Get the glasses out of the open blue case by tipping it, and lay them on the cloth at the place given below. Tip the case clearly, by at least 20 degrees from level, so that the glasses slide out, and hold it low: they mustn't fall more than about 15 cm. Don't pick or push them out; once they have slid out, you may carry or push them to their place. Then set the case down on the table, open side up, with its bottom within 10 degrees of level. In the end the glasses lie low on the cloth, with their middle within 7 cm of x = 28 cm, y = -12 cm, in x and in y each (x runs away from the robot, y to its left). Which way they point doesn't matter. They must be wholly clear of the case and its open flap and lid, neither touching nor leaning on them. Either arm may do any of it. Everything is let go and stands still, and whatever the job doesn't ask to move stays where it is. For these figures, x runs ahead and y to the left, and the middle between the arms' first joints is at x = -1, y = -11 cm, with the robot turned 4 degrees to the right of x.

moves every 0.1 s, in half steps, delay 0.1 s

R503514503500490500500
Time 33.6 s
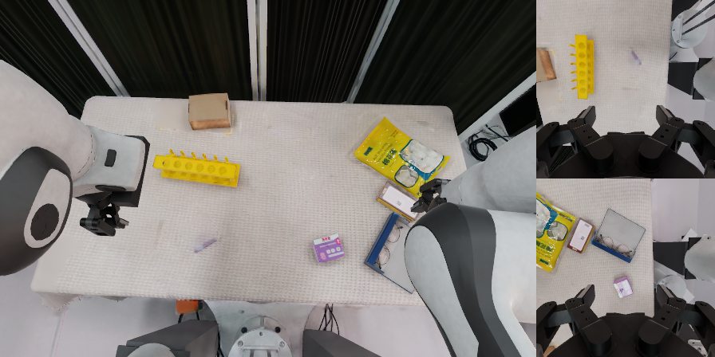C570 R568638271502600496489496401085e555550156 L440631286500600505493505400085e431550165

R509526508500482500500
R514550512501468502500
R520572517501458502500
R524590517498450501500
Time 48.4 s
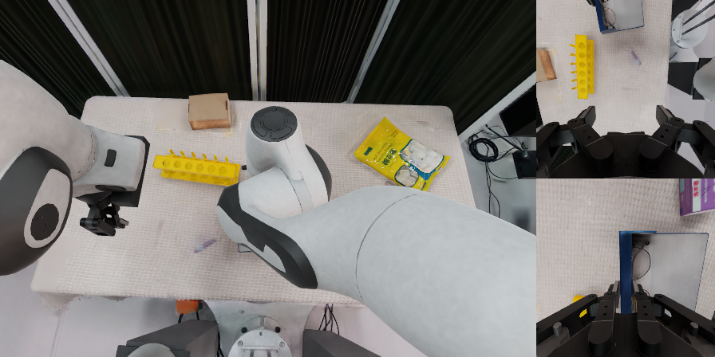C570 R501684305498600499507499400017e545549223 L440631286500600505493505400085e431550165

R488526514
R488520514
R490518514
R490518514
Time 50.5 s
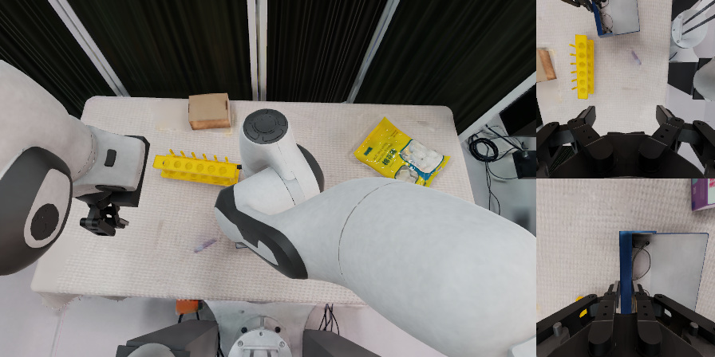C570 R500687307500600501507501400017e543551226 L440631286500600505493505400085e431550165

R502500493
R502500493
R502500493
R503500495
hold
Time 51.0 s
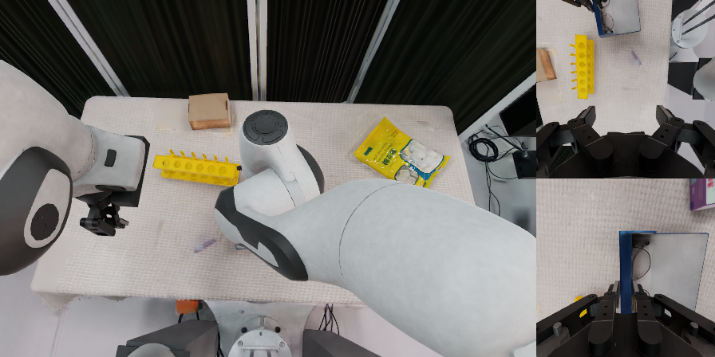C570 R500687306500600501507501400017e543551226 L440631286500600505493505400085e431550165

hold
hold
hold
R500496500508500499490
R502492499517500501490
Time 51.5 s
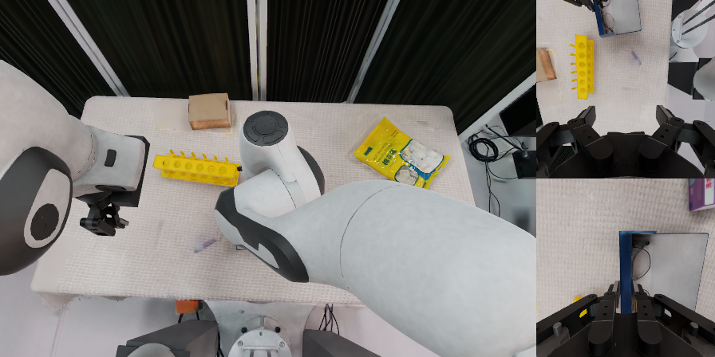C570 R500687306500600502508502400017e543550224 L440631286500600505493505400085e431550165

R499486498532500502490
R498482492544500505490
R498478486548502506490
R498476482549502507490
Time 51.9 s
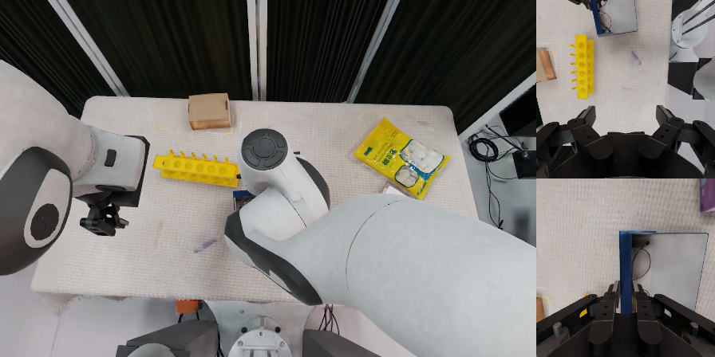C570 R500685307501598520509519402017e544549221 L440631286500600505493505400085e431550165

R500476485543502509490
R498480488533500510490
R496482493528500510490
R495484497524500509490
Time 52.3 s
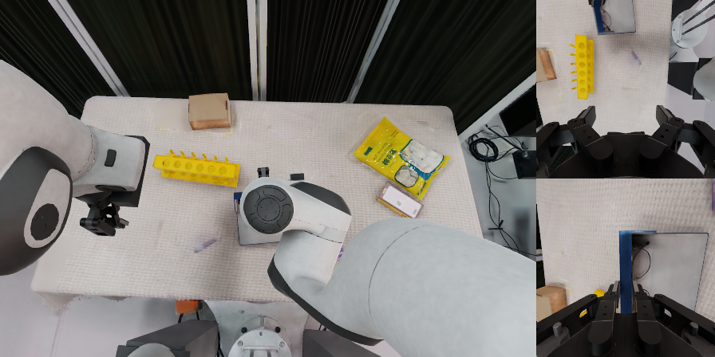C570 R501683305499592539509539408017e546547217 L440631286500600505493505400085e431550165

R492484501526500508490
R489482504528500508490
R486484509519500507490
R483488514510500505490
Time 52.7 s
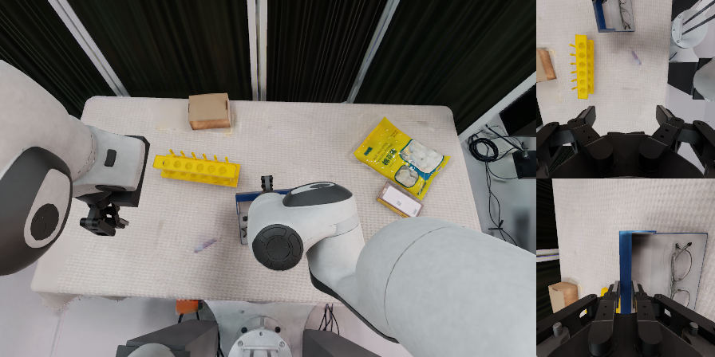C570 R502681303497586551507551414017e547546216 L440631286500600505493505400085e431550165

R485492518
R489494518
R492496515
R492498513
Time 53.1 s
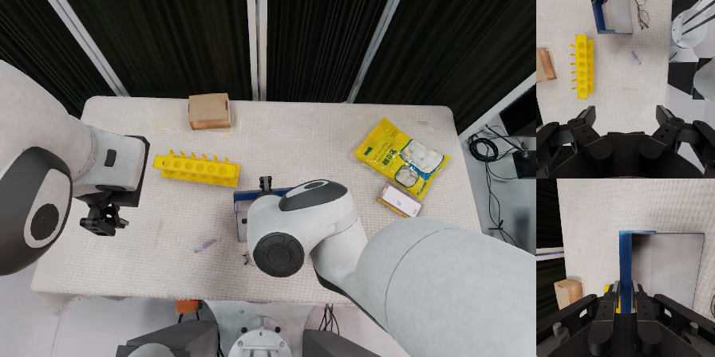C570 R501680303496585552507552415017e547546215 L440631286500600505493505400085e431550165

R493500511
R494502508
R496506506
R499508503
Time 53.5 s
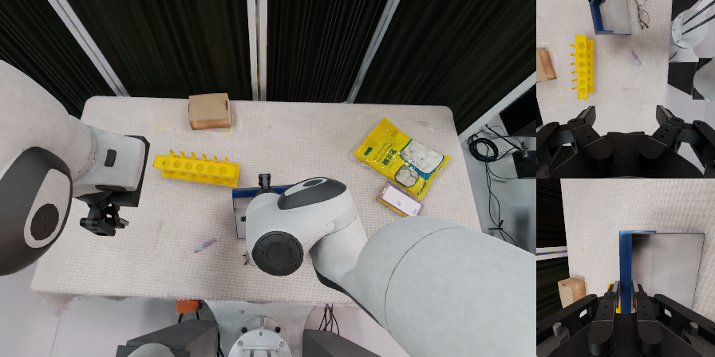C570 R500679304495585553507553416017e547546215 L440631286500600505493505400085e431550165

R501508502
R501508502
R501508502
R498506501
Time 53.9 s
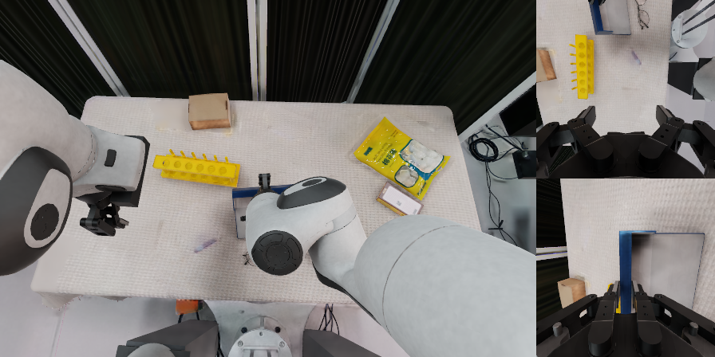C570 R500680305496585553507553415017e546546216 L440631286500600505493505400085e431550165

hold
hold
hold
R497496499
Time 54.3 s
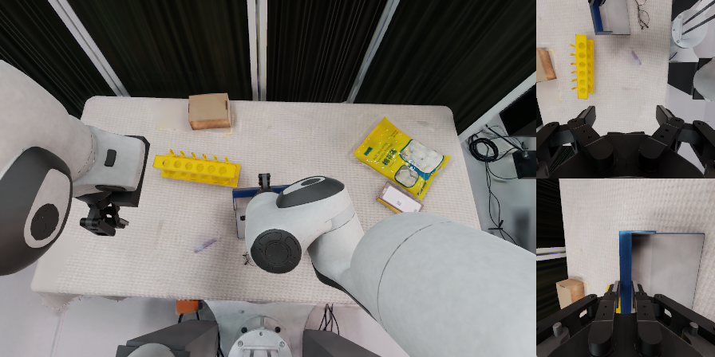C570 R500680305496585553507553415017e546547216 L440631286500600505493505400085e431550165

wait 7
R510492505494500500490
R520488510485500499490
R529484518479500499490
R545486517476498497490
R554486516476498497490
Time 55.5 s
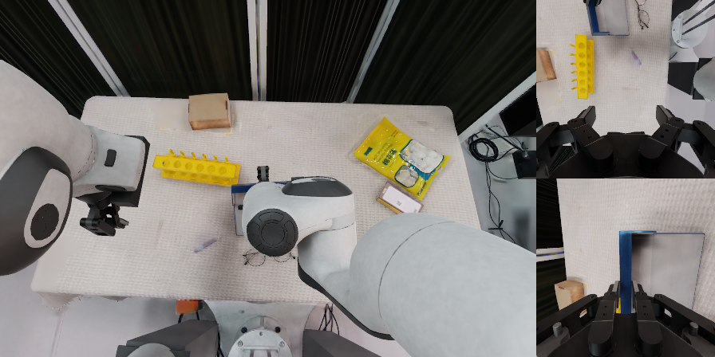C570 R501679309497589546506546411017e546546216 L440631286500600505493505400085e431550165

R553488508477498499490
R556490511472498498490
R550494505473498496490
R555496516465498496490
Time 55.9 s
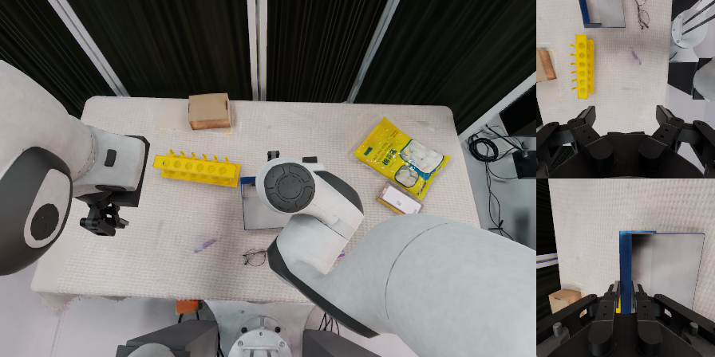C570 R507678313497594535506535406017e547546217 L440631286500600505493505400085e431550165

R555506533458498494490
R554516552452498494490
R544544559453498496490
R534572559455498498490
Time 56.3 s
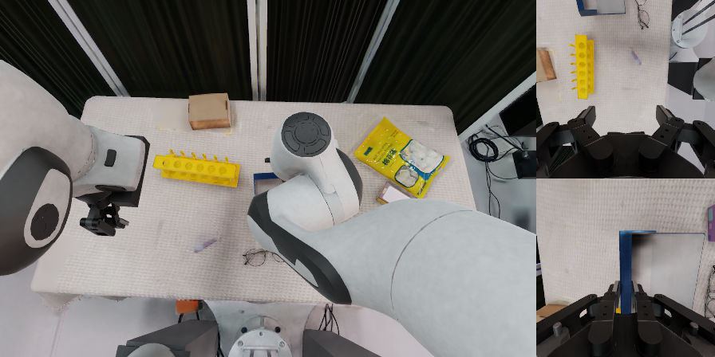C570 R516677319500599513506513401017e546549222 L440631286500600505493505400085e431550165

R519578544466498498490
R507586527477498501490
R498576513484498503490
R496564501489496504490
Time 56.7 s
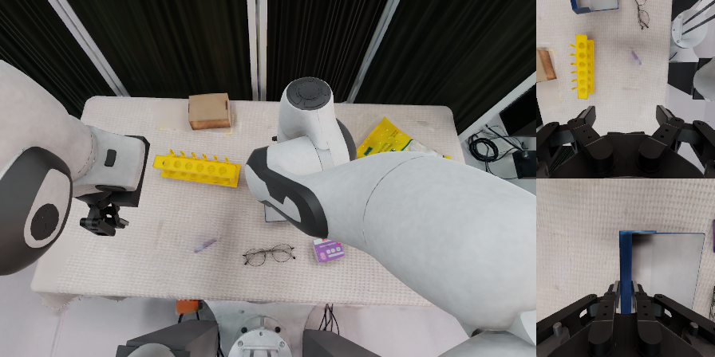C570 R518688323502600502506502400017e543554231 L440631286500600505493505400085e431550165

R498548501493496504490
R501534504496498506490
R502528506498498507490
R504526505498498507490
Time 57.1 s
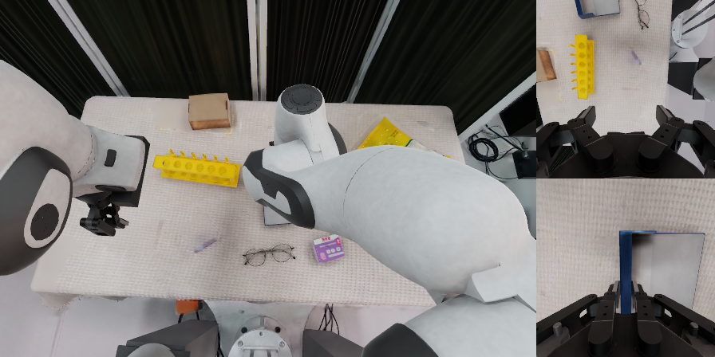C570 R517693323503600501507501400017e541556235 L440631286500600505493505400085e431550165

R503526503497498505490
R503530501497498505490
R503526501497498505490
R503526501497498505490
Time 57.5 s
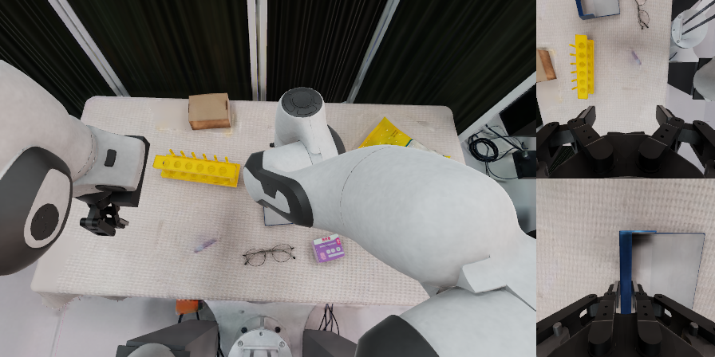C570 R517695323503600501507501400017e541557236 L440631286500600505493505400085e431550165

R503524501497498505490
R503520503497500505490
R503516503497500505490
R503514503497500505490
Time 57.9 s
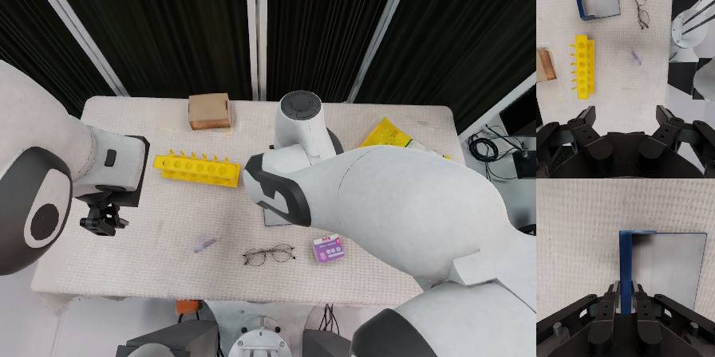C570 R517697323503600501507501400017e540558237 L440631286500600505493505400085e431550165

R503512503497500505490
R503512503497500505490
R503510503497498505490
R501508504
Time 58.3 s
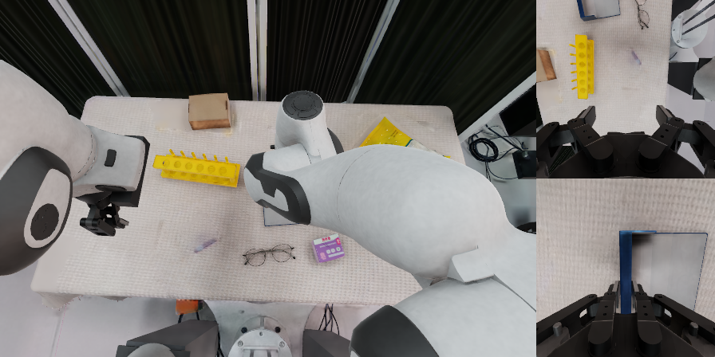C570 R518697323501600500507500400017e541558238 L440631286500600505493505400085e431550165

R501506502
hold
hold
hold
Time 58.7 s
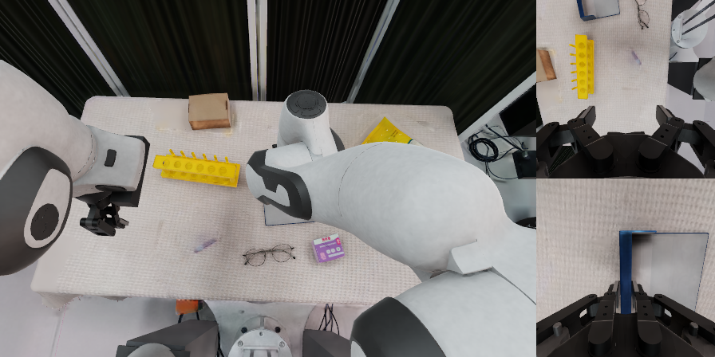C570 R518698324500600500508500400017e541559239 L440631286500600505493505400085e431550165

hold
R499500498500500500528
R499500498500500500528
R499500498500500500528
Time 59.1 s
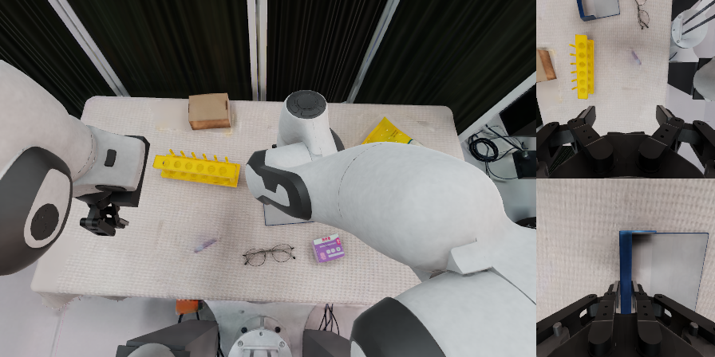C570 R518698324500600500508500400032e541559239 L440631286500600505493505400085e431550165

R499500498500500500519
R499500498500500500507
hold
hold
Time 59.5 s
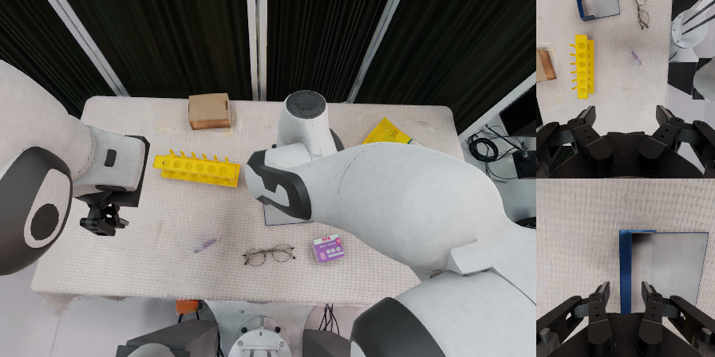C570 R517698324500600500508500400045e541558237 L440631286500600505493505400085e431550165

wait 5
R501480497
R501462497
R500426494
R499390490
R495368464497500499540
R493360439497500499540
R490372409499500496539
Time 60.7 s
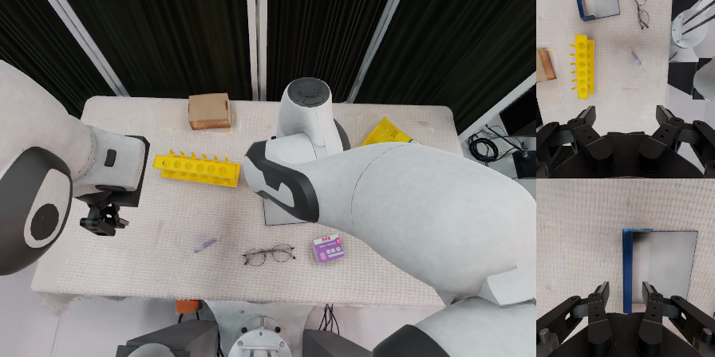C570 R515682323498600501509501400065e544552229 L440631286500600505493505400085e431550165

R489390382499502496526
R491408366498504494514
R494418363498504492500
R500432382499502492500
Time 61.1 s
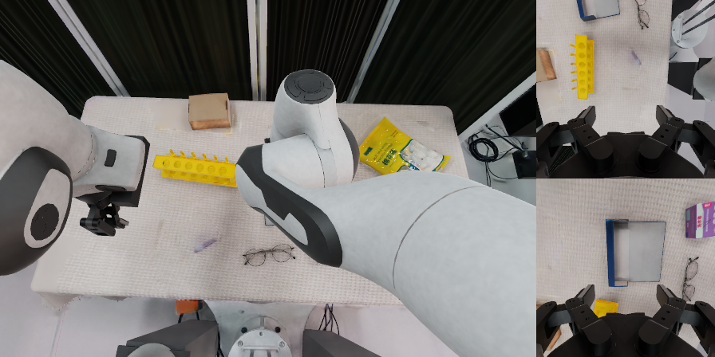C570 R510669308496600499509500400085e549546215 L440631286500600505493505400085e431550165

R507442403501502491500
R517460434501504491500
R522476457501504491500
R523488474499504490500
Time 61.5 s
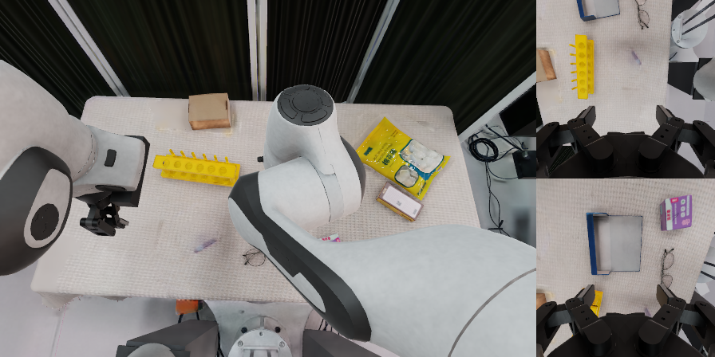C570 R508664300496600500509500400085e552543206 L440631286500600505493505400085e431550165

R524494482499504490500
R522494484499504490500
R520494485501504489500
R519492488499502492500
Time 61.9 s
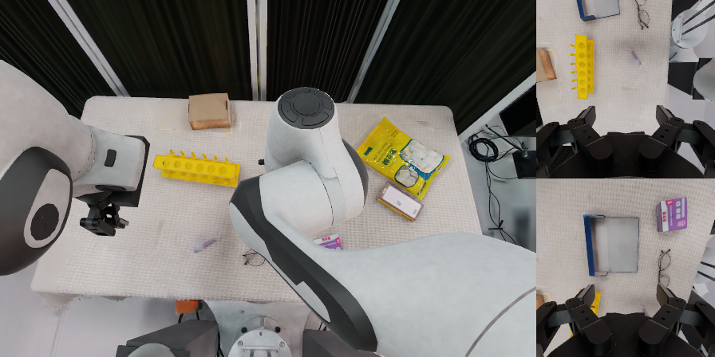C570 R510664299499600500508500400085e553543204 L440631286500600505493505400085e431550165

R513492489
R506492492
R503494497
hold
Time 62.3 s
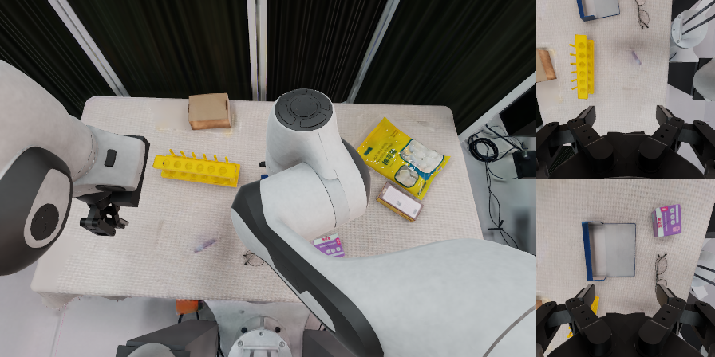C570 R511663298500600500508499400085e554543203 L440631286500600505493505400085e431550165

hold
hold
hold
hold
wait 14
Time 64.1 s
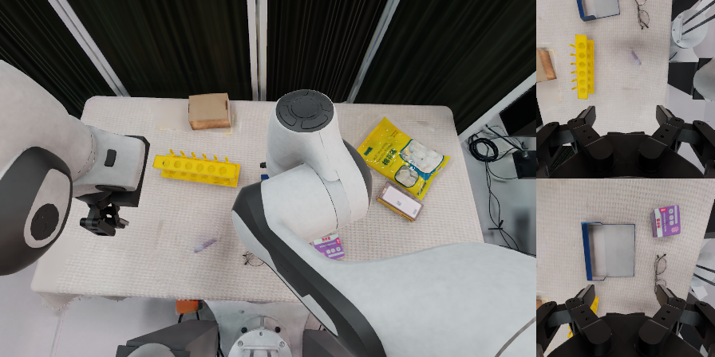C570 R511663297501600499508499400085e554543203 L440631286500600505493505400085e431550165

hold
hold
R499498503
R499498503
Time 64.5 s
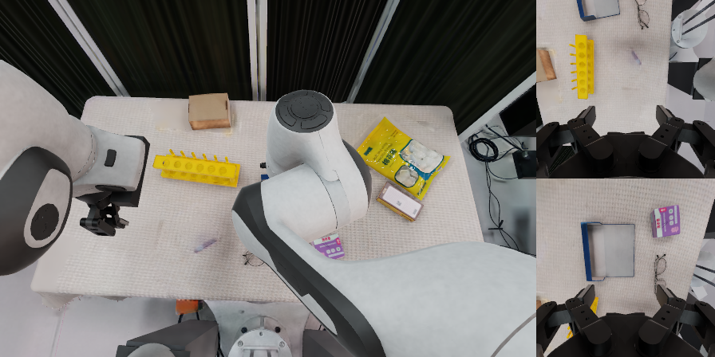C570 R511663297501600499508499400085e554543203 L440631286500600505493505400085e431550165

hold
hold
hold
hold
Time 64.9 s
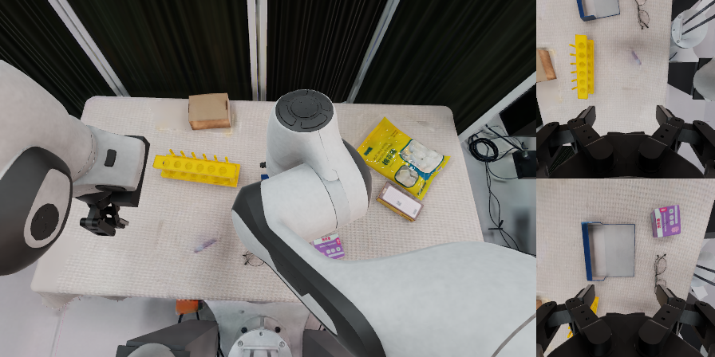C570 R511663297501600499508499400085e554543203 L440631286500600505493505400085e431550165

done
